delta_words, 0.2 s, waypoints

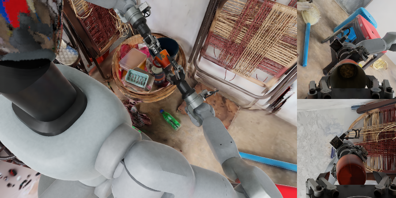R 70 583 537, -58 -40 71, -26 92 30, 86. L 60 577 549, 55 44 -71, -31 -68 -67, 63. Camera 1122, 0 86 50, 100 0 0

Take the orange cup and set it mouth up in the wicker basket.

R right 10 down 6 near 12 tipaway 0 open 1 L left 30 up 10 away 50 tipaway 6 ccw 1 tipleft 6 close 41
